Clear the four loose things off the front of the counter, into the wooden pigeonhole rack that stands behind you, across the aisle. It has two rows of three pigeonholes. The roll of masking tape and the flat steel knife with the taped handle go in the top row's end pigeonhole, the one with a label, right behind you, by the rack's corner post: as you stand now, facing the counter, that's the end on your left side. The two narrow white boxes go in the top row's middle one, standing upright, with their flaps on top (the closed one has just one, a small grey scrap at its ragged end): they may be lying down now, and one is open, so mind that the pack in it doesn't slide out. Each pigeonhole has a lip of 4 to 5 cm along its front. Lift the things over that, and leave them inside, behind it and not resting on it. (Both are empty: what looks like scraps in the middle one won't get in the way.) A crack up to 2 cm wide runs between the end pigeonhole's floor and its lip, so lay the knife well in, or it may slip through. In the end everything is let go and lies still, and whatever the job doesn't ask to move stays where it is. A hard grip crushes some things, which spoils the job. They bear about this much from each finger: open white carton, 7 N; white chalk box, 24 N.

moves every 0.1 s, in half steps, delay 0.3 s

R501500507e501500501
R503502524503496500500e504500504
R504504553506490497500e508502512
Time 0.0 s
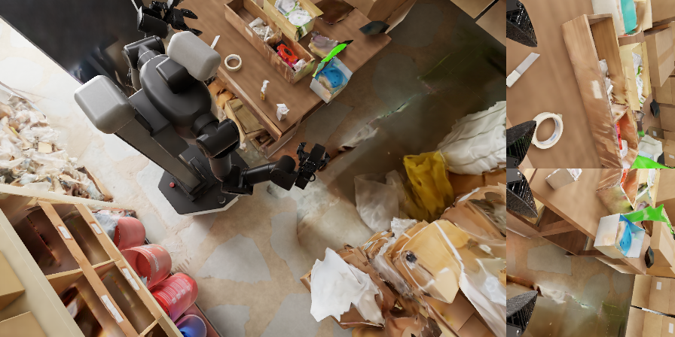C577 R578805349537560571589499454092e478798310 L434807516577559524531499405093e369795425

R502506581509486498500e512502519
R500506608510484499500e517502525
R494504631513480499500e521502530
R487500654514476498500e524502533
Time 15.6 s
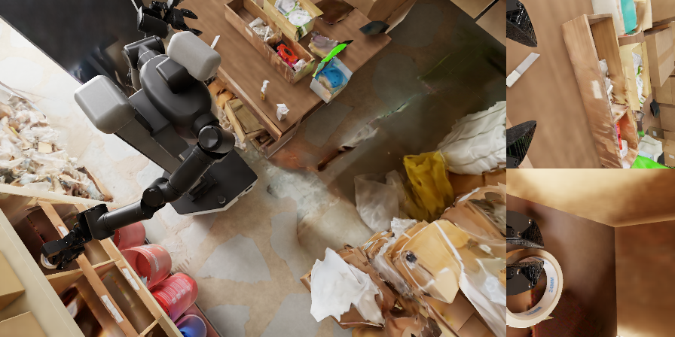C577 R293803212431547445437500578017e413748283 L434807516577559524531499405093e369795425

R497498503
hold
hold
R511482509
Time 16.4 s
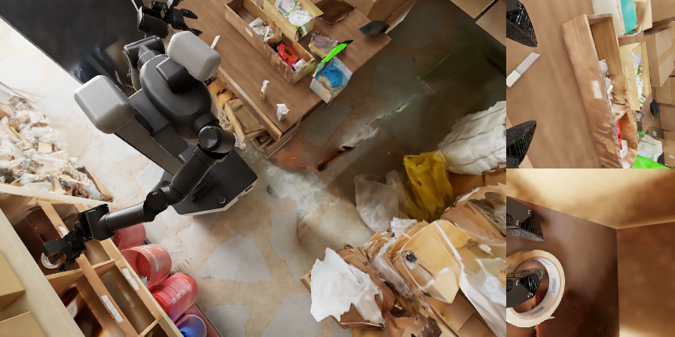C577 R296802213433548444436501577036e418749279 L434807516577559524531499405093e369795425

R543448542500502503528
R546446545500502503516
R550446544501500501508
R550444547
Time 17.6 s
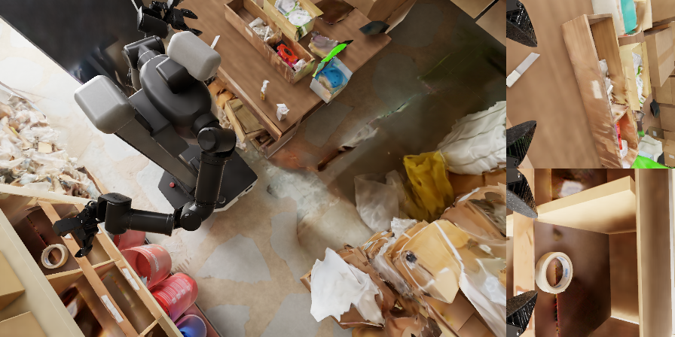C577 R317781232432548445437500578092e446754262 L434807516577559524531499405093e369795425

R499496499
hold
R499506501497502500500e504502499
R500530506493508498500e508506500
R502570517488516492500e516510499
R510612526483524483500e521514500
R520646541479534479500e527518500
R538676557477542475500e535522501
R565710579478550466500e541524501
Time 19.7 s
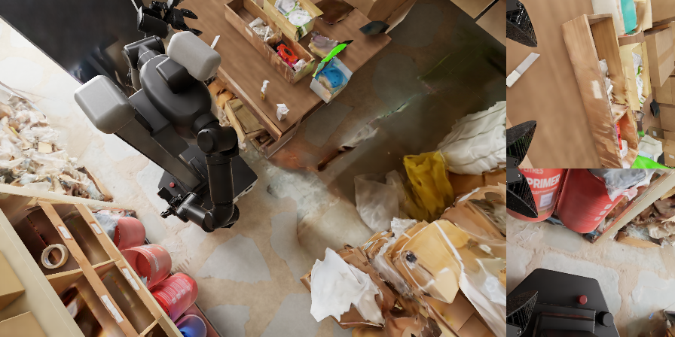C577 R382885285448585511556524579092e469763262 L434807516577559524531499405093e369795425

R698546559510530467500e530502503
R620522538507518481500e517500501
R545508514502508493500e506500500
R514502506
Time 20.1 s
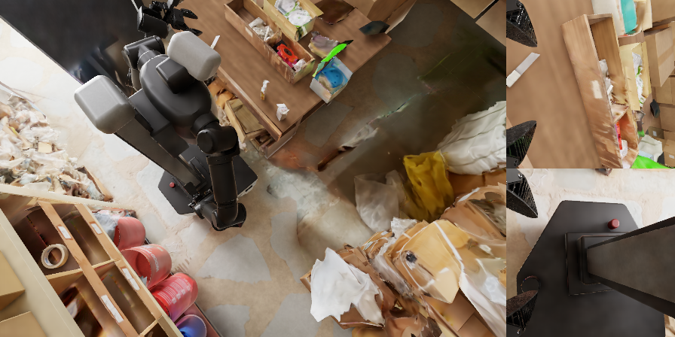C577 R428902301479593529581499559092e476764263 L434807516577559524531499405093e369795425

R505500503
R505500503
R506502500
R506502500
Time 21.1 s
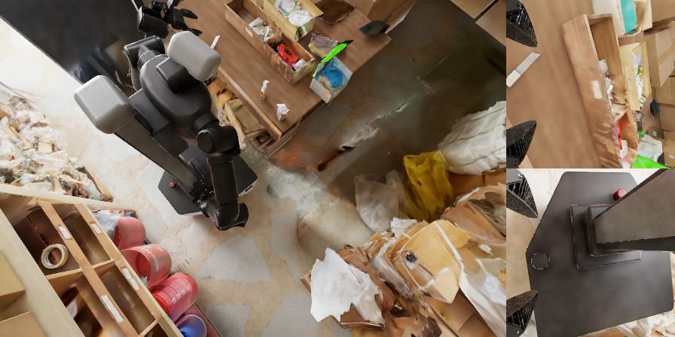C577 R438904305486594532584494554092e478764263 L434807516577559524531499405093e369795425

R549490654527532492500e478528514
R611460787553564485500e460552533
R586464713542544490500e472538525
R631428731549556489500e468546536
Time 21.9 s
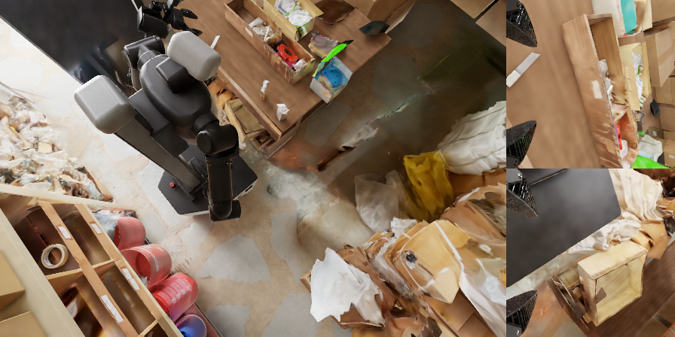C577 R466891363523572565596472498092e470774271 L434807516577559524531499405093e369795425

R672346609551562492500e476542557
R638378546541552498500e481532551
R645376518545562503500e476532557
R618386518538546498500e484526549
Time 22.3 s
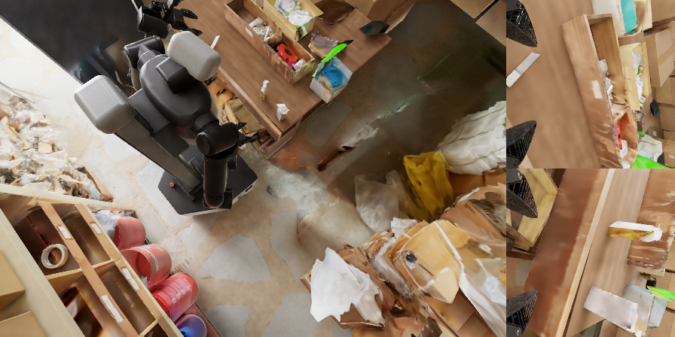C577 R508858399565540565575480437092e462786283 L434807516577559524531499405093e369795425

R544460504514516501500e495510518
R507492502
hold
hold
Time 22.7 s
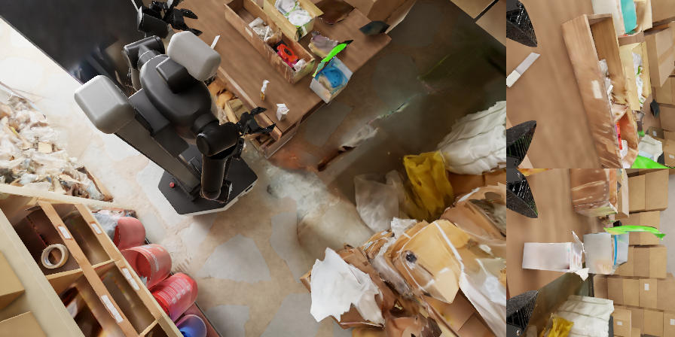C577 R531839403584526548550499414092e459791292 L434807516577559524531499405093e369795425

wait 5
R510500505500502500477
R518502508500504500477
R522506510500504500482
R519508507499504499493e528510510
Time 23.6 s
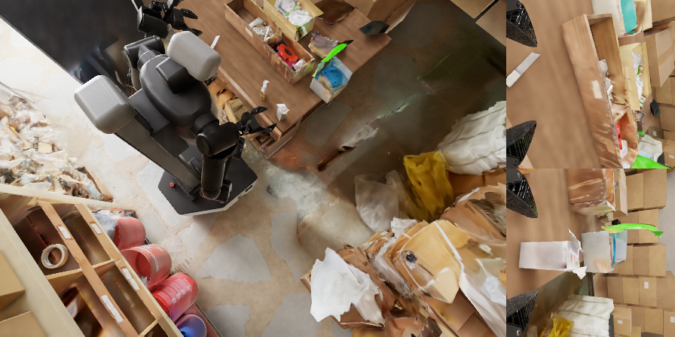C577 R532838403584526548549500413090e459791293 L434807516577559524531499405093e369795425

R518506505e534508508
R513504512
R512504511500502500500
R512506508
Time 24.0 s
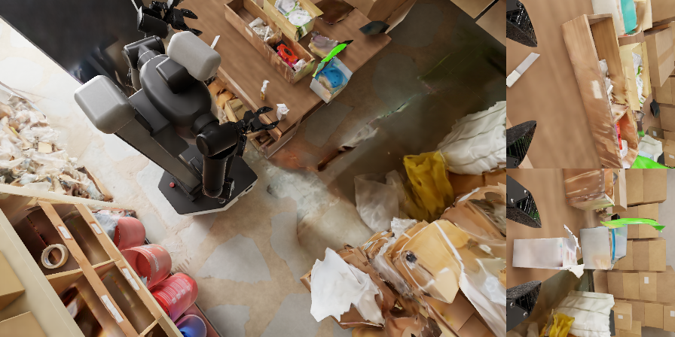C577 R536838404585526545546501411070e461793295 L434807516577559524531499405093e369795425

R512506505e522504507
R511506503e527504503
R505502506
R504502504499502501500
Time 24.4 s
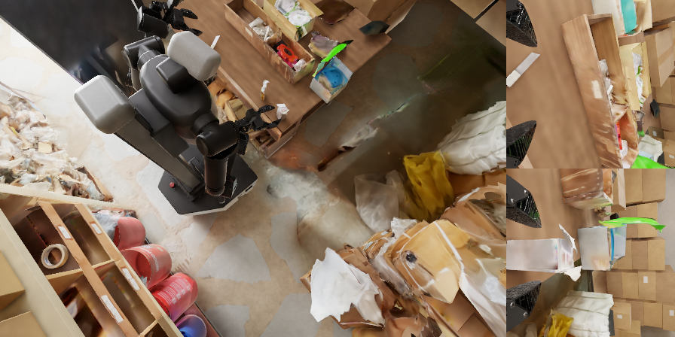C577 R539839406586525544546501411070e464794297 L434807516577559524531499405093e369795425

R505504503
R507502505
R508504503e521502505
R510506502e524502506
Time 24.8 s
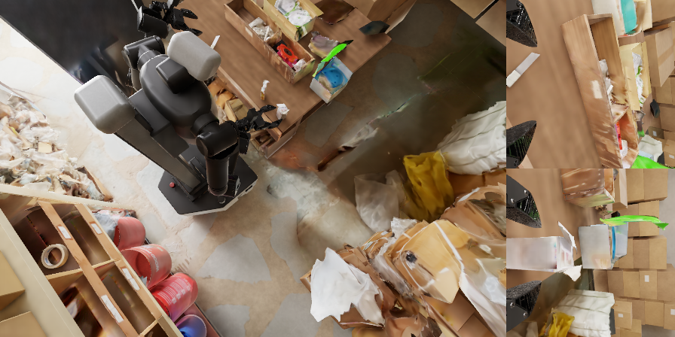C577 R540839407586526544545500411070e467794298 L434807516577559524531499405093e369795425

R508502506499500499500
R507502505
R507504505500502500500
R507506505
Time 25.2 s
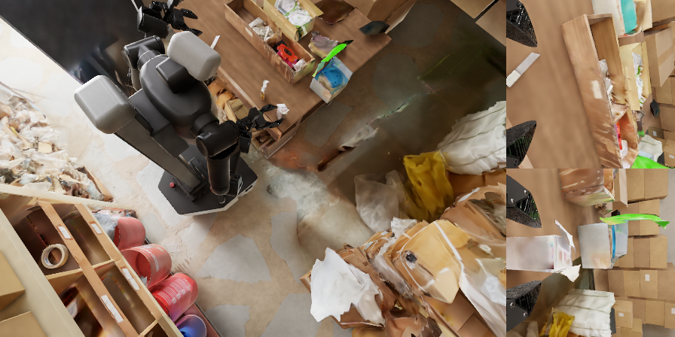C577 R542840407586526543545501411070e469795299 L434807516577559524531499405093e369795425

R508504503e517502507
R506502500499502499475e517502504
R501502501499500499475
R497502503500500500481
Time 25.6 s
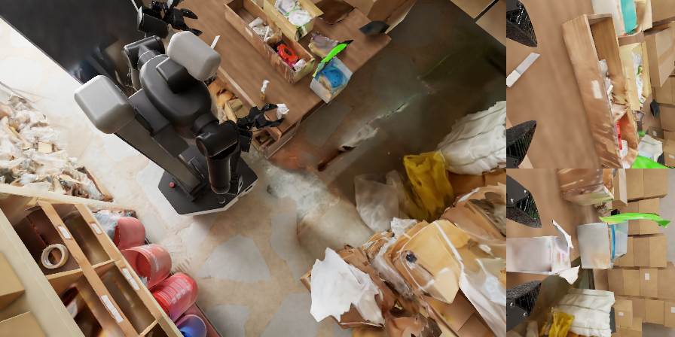C577 R543840408587526542544501410070e470795300 L434807516577559524531499405093e369795425

R500502500500500500494
hold
hold
hold
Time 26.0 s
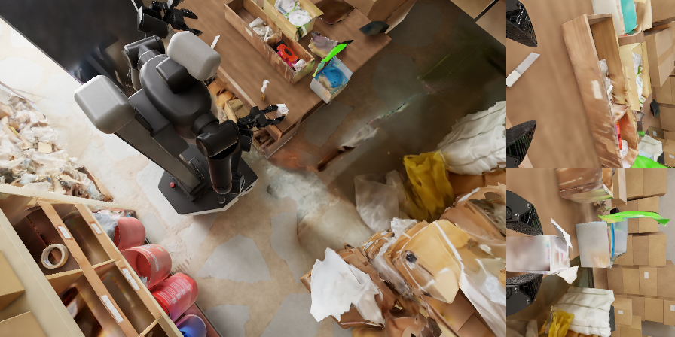C577 R544840409587526542543501410048e471796301 L434807516577559524531499405093e369795425

R500500500
R500498500
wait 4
R500494500
R500490500
R496474498
R492462494
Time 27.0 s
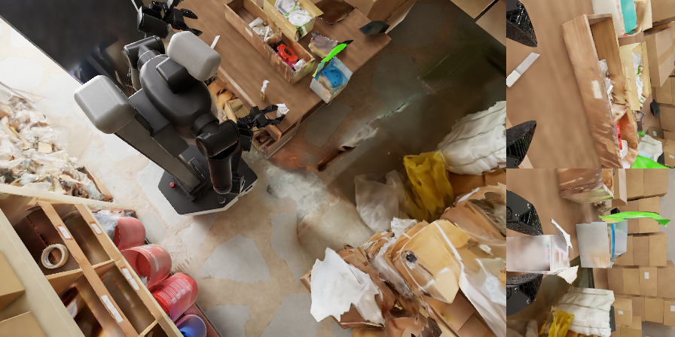C577 R544840409587526542543500410048e472795300 L434807516577559524531499405093e369795425

R489448491
R485442486
R483432483
R481428482
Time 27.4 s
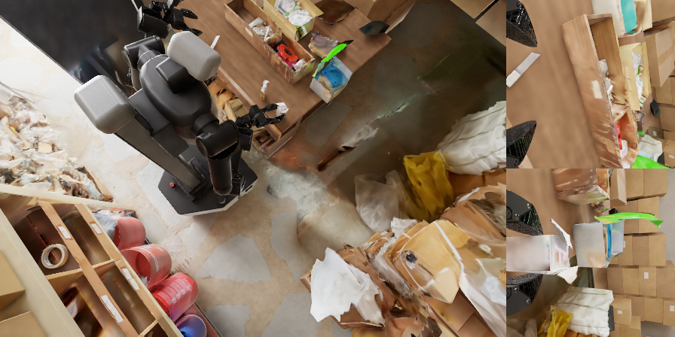C577 R542835408587526542543500410048e472794298 L434807516577559524531499405093e369795425

R491454490
R499482496
R503498497
R504496499
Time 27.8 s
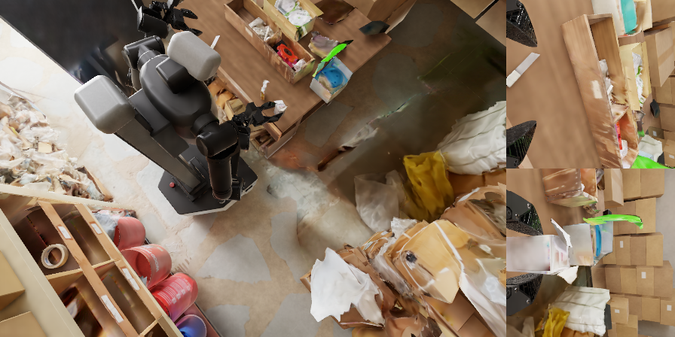C577 R539823405587526542543500410048e472792292 L434807516577559524531499405093e369795425

R504496499
R504496499
hold
hold
hold
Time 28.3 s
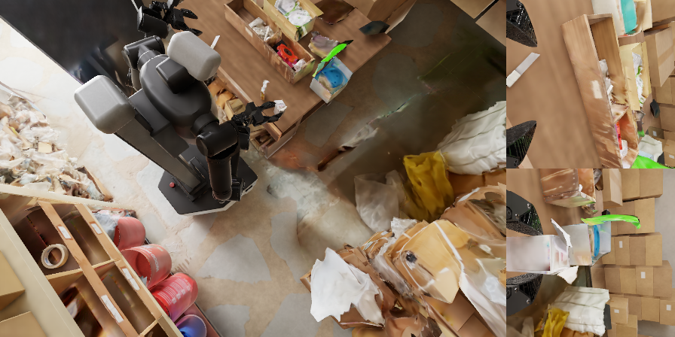C577 R539822405587526542543500410048e472791291 L434807516577559524531499405093e369795425

hold
R499502496497498497500e502496493
R495506480495492488500e504484472
R486514464490480480500e509466447
R470530449483468475500e516448424
R441532443479454470500e525430414
R400538442474438467500e533414411
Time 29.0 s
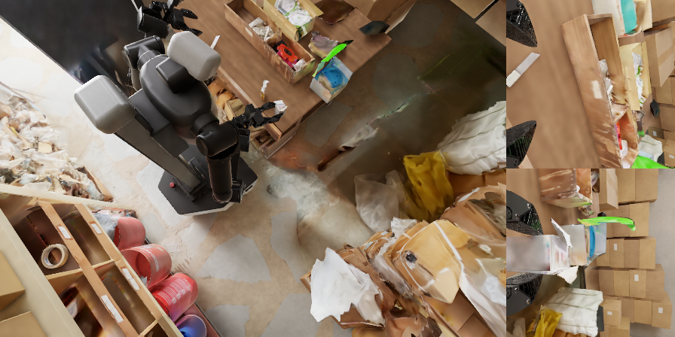C577 R538821403586521546547496412048e473789288 L434807516577559524531499405093e369795425

R351548435472422471500e543402416
R299560419470406478500e555392427
R256566388470392487500e566390444
R228560343469386498500e573392462
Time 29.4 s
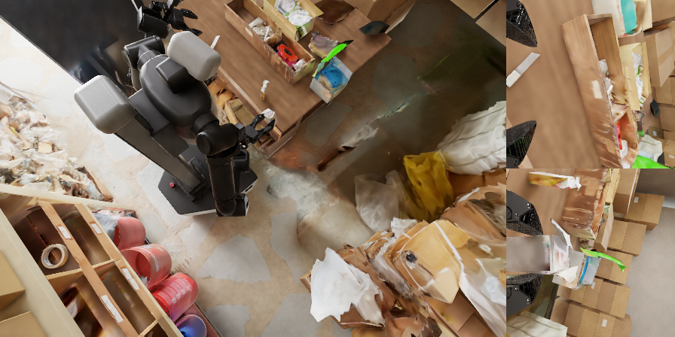C577 R522825393566510575574472439048e479774271 L434807516577559524531499405093e369795425

R228544295468386510500e576400480
R346522364480436510500e546444494
R370504348481440512500e545454503
R334480289481416517500e557446510
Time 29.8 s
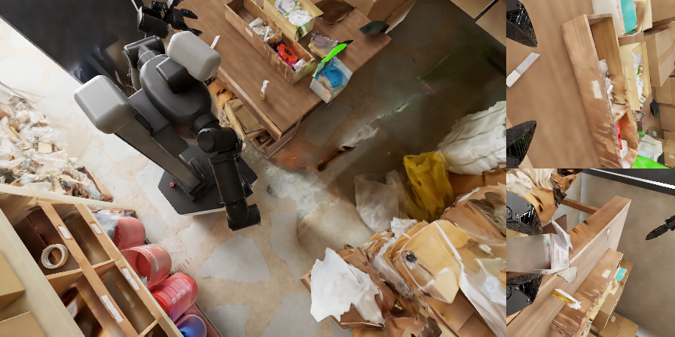C577 R469834368493524597590461516048e492753261 L434807516577559524531499405093e369795425

R342472257476414521500e560450516
R403466310482438519500e544468517
R451474382489464512500e526484511
R484492452496488504500e510494505
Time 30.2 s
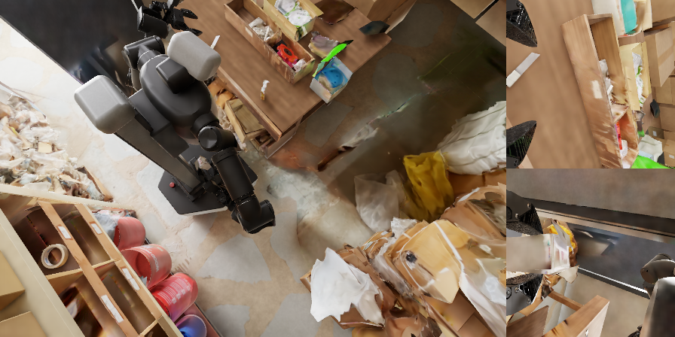C577 R435833329440532574570475567048e503742261 L434807516577559524531499405093e369795425

R498500489
R499500496
R499502496
R499500496
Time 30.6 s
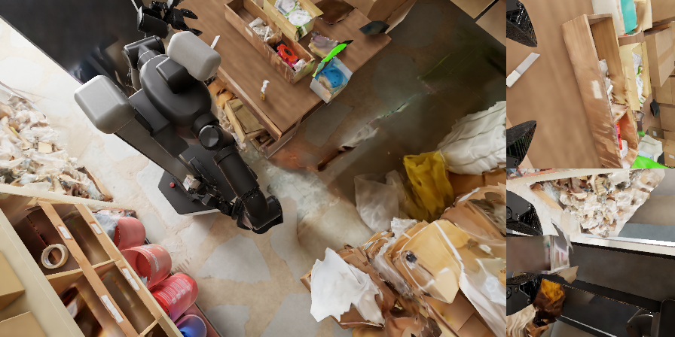C577 R425829309423531556554484583048e509738263 L434807516577559524531499405093e369795425

R499500496
R483504478496494501500e496502498
R435508424489482502500e486502494
R376506356479466503500e474502486
R328482295471450507500e463500479
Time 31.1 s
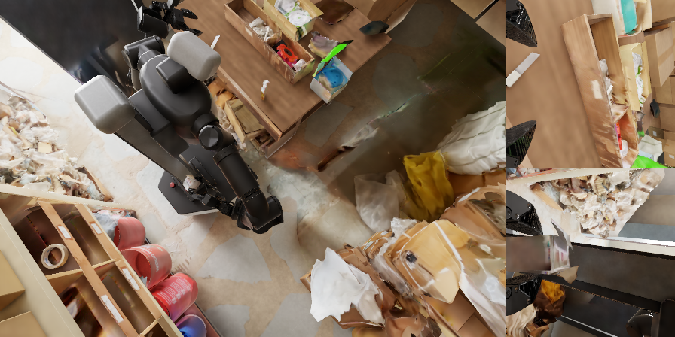C577 R425829308423532555553485583048e508738263 L434807516577559524531499405093e369795425

R303444252472438511500e455496476
R300400231476432516500e449494476
R383422345487462512500e468496485
R395400352489462512500e470492487
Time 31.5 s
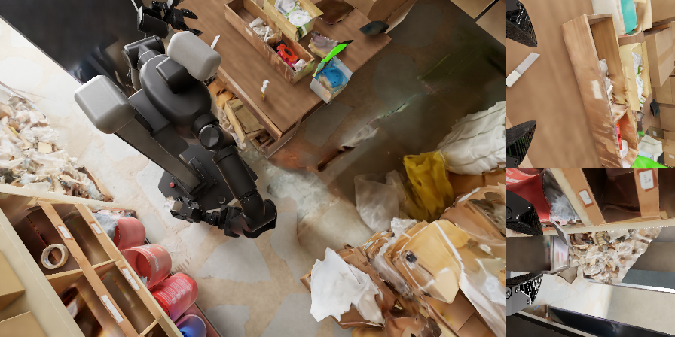C577 R398829274410537524526499597048e503738260 L434807516577559524531499405093e369795425

R384376304497440511500e457488482
R368314298497438521500e447482480
R404328347503450519500e454482485
R434354390508460515500e462484488
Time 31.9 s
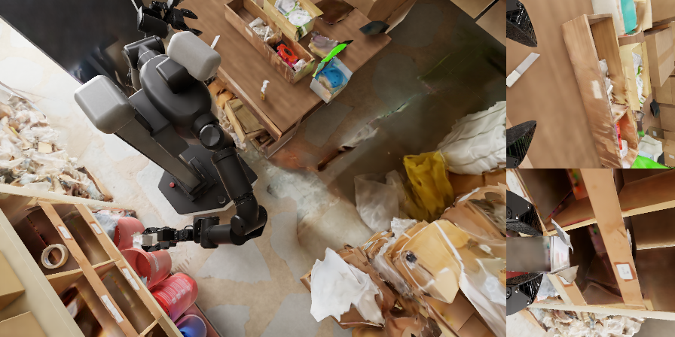C577 R371812232407533484486508599048e495737257 L434807516577559524531499405093e369795425

R454388431508472512500e471486491
R472428463505484509500e482490495
R490470485503494503500e493496498
R499492496
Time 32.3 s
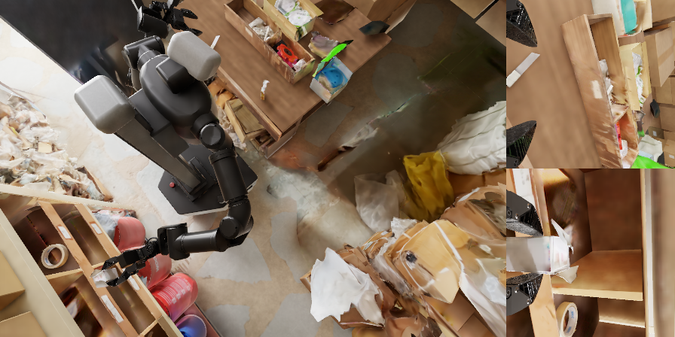C577 R355785204415525455454502589048e487734254 L434807516577559524531499405093e369795425

R500496497
hold
hold
R495500491e493502498
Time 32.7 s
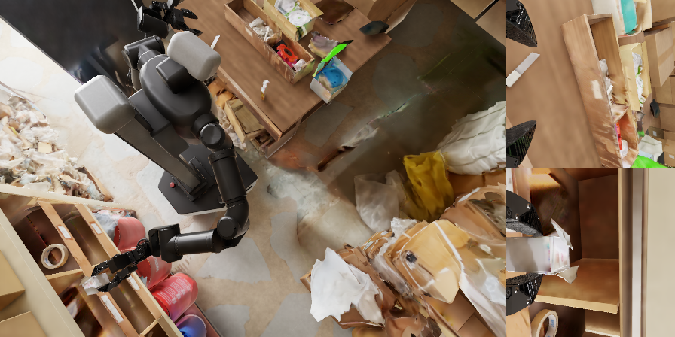C577 R351776200417524450448498585048e484732253 L434807516577559524531499405093e369795425

R479504476499500499500e473504497
R455506462e448508493
R439504450e428512494
R431502444497500500500e418514498
R431502446e416514502
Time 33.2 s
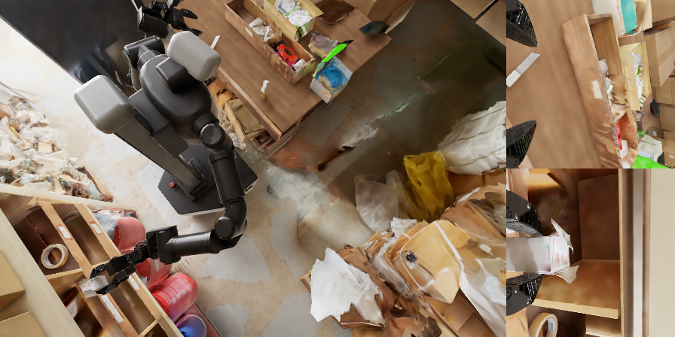C577 R348776197417524450448499585048e480733253 L434807516577559524531499405093e369795425

R440500457501498499500e423512507
R452500468e440510508
R471496480e460506506
R489500491e484504503
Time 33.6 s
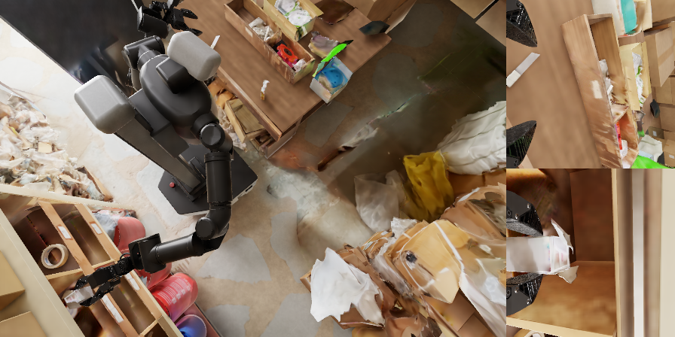C577 R334777186417524450448500586048e465736253 L434807516577559524531499405093e369795425

hold
hold
hold
hold
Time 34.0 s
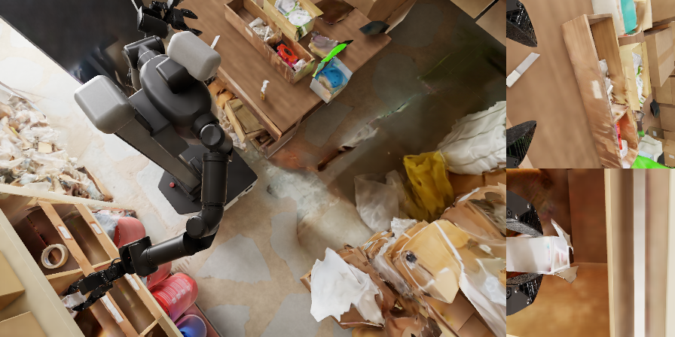C577 R329777183418525449447499585048e458737254 L434807516577559524531499405093e369795425

R497530500e491518505
R499586501e474546515
R501608504e471554518
R507572505e485530510
R503518500
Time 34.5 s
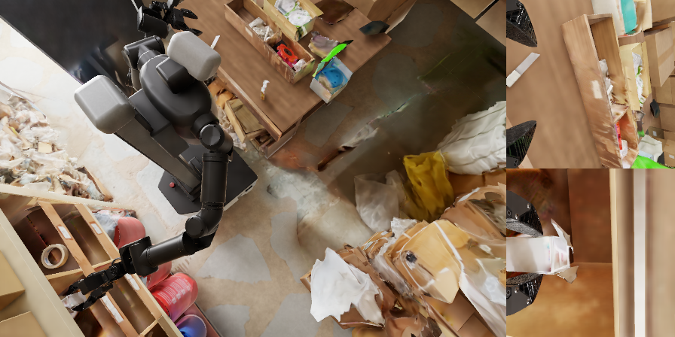C577 R329780183417523449448499585047e457739254 L434807516577559524531499405093e369795425

hold
hold
hold
hold
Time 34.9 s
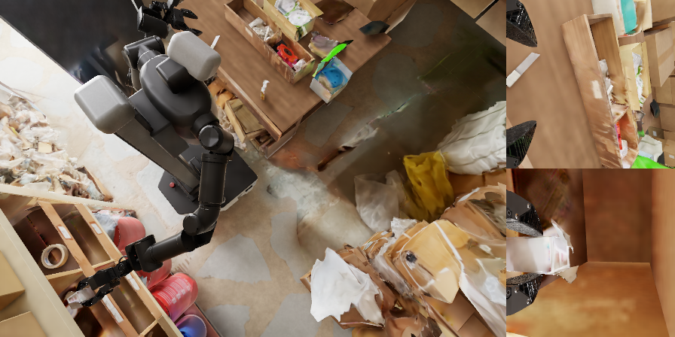C577 R329792184417525450448499585048e453745256 L434807516577559524531499405093e369795425

R501500499501500501538
R501500499501500501538
R501502499500500500529
R500502500500500500512
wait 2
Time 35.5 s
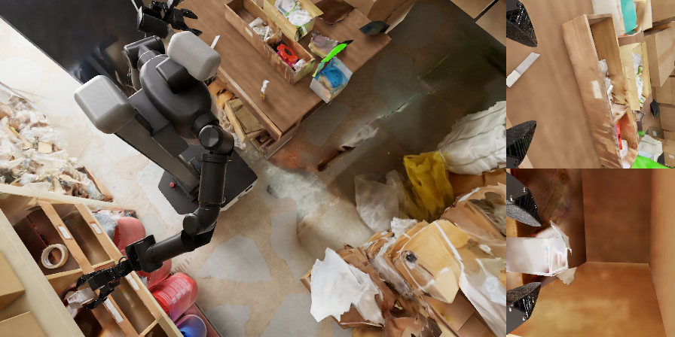C577 R329791183417524449448499585078e453745256 L434807516577559524531499405093e369795425

hold
hold
R514488509500500500507
R529476517500500500507
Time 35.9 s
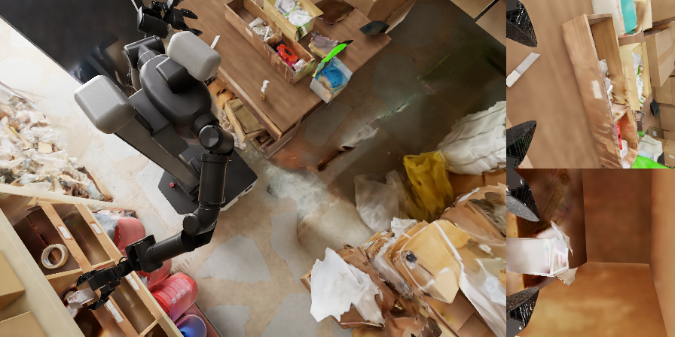C577 R329792183417524449448499585085e454744256 L434807516577559524531499405093e369795425

R538466522500500500505
R539466529
R542464532
R546462534
R550458535
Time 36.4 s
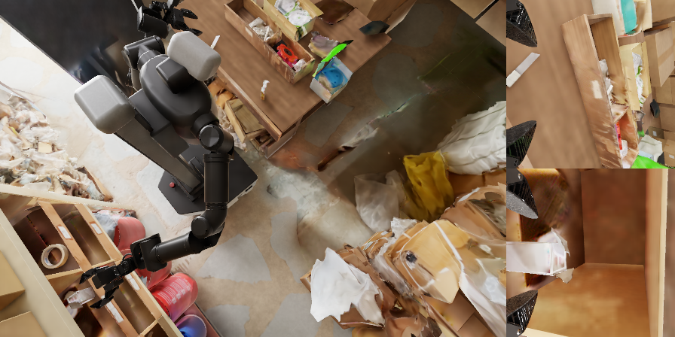C577 R335787186418524449447498585091e463741254 L434807516577559524531499405093e369795425

R553454538
R533472525
R509490510
R500500503
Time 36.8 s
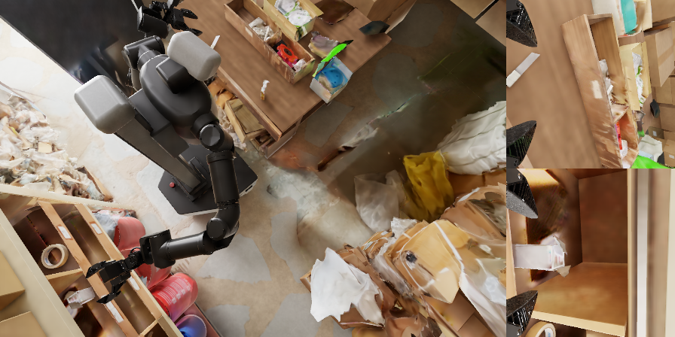C577 R344780192418524449447498585091e475736253 L434807516577559524531499405093e369795425

hold
hold
R504532510497500494500e497506500
R516620539497500481500e490526504
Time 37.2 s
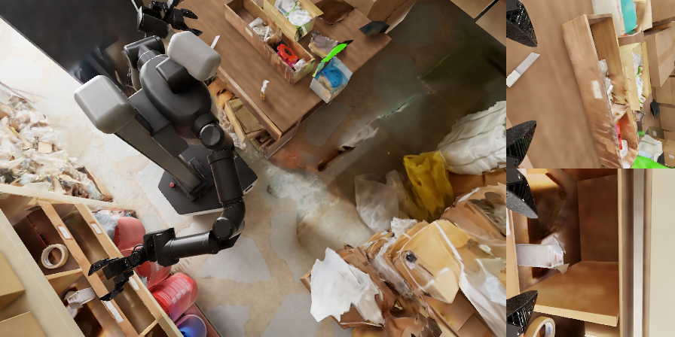C577 R348776195417524449447498585091e480735253 L434807516577559524531499405093e369795425

R537734590496504463500e481552506
R572824653496512450500e478576514
R556712611499510469500e487552512
R588724649501514465500e492560518
R636762722494522460500e490586531
